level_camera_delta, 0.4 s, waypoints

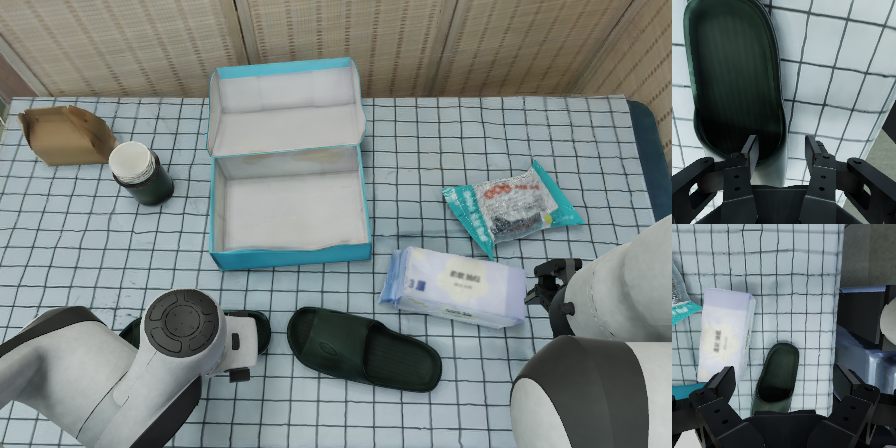R 232 545 73, -1 100 -2, 0 -2 -100, 85. L -233 768 69, -26 97 -3, 11 0 -99, 42. Camera 849, 0 93 37, 100 0 0

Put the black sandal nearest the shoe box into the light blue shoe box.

L492533499500500500501
